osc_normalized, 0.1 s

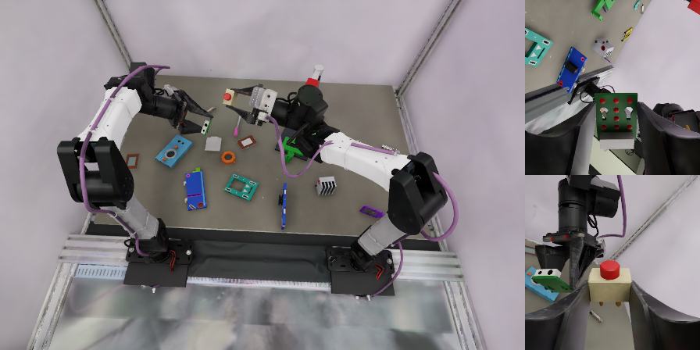R 312 86 356, 20 97 17, 74 -26 62, 38. L 328 178 241, 26 -78 -57, 51 -39 76, 44. Camera -192 -1 869, 49 1 -87, 4 -100 2

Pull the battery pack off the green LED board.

[0.051, -0.043, -0.053, -0.035, 0.048, -0.047, 0.46, -0.004, 0.037, -0.046, 0.061, -0.047, 0.000, 0.31]
